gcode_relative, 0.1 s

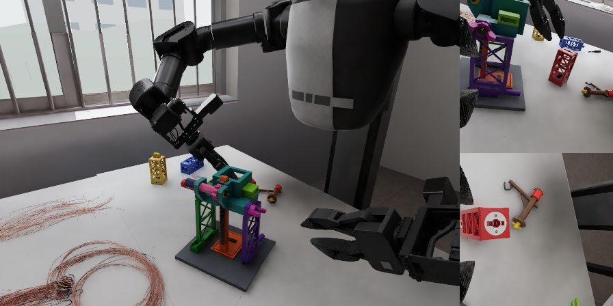R 275 -112 123, -62 30 -73, 38 92 6, 62. L 332 197 145, 0 -88 -47, -31 44 -84, 36. Camera 712 435 479, -57 -73 -38, -79 61 1

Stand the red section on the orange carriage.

T1 G91 G1 X-2.7 Y-2.2 Z-4.0 A-0.6 B0.6 C1.1 S61.1
T2 G91 G1 X-19.7 Y14.5 Z-9.4 A1.2 B5.1 C2.7 S36.4
